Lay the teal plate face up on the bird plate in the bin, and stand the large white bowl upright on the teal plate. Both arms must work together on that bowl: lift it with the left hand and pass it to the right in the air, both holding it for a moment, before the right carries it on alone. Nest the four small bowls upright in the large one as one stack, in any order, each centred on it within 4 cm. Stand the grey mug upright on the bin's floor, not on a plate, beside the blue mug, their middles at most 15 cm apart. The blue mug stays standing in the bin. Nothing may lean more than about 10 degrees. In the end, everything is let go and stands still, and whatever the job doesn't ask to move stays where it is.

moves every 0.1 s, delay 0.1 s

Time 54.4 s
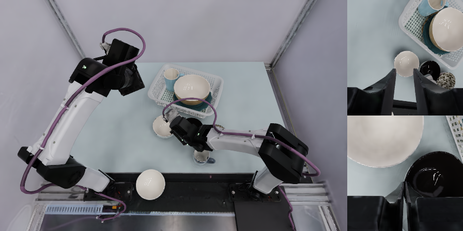C560 R508699343472574561573475564003 L466633360499572569593475527029

R491437502503502506498
R492432504504502507498
R495433502502501506498
R497432501501501505498
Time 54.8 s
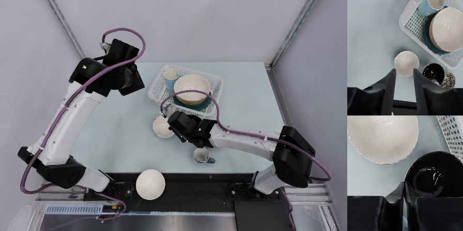C560 R507687342471574561574477563003 L466633360499572569593475527029

R497443501501501505498
R499443503501501506498
R501443505500500506498
R500436509500500506498
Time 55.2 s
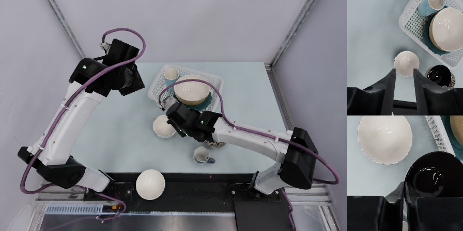C560 R506676343471574560574478563003 L466633360499572569593475527029

R500437522500500507498
R501445530500500507498
R504460536498499505498
R505477540497498502498 L505503497
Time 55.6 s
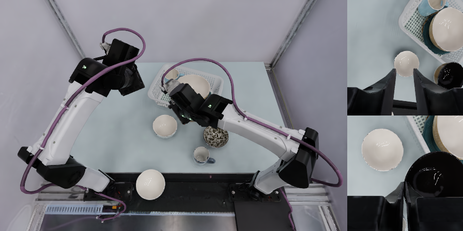C560 R506660350468572561578483561003 L466633360499572569593475527029

R503484541497496502498 L509507494500499501500
R500484543499495503498 L512511491499499501500
R497482530501494504498 L509507493
R496481531502494505498 L511509490500497500500
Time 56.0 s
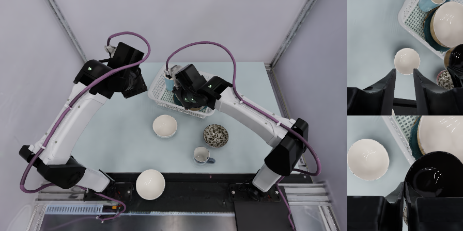C560 R510661364470576558579486560003 L468635358499574567594478526029

R496481534502495506498 L515513486501496501500
R495480543502495507498 L522519481500496501500
R496481536503496506498 L517514486501496501500
R498484535503496505498 L516514488501494500500
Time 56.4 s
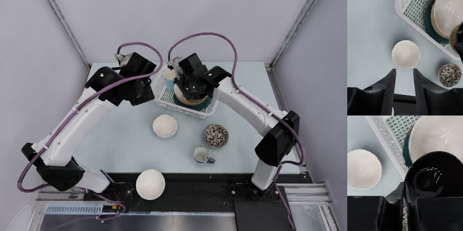C560 R511661374467576556578489561003 L475641352499576565595480525029

R497485534502495505498 L517516487501493500500
R495483542503495506498 L522522482500493501500
R494484535503496506498 L518518486500494501500
R499495530503497505498 L518520487500494502500
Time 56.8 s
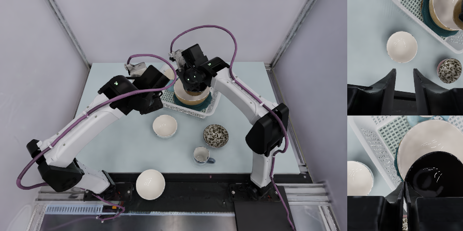C560 R512662386466576555578491561003 L482645346499577564595480525029

R498502524503496504498 L518524487499493503500
R495506527503496505498 L522531482498494505500
R492502524504496505498 L517526485498495505500
R491502520505496506498 L515526486498494505500
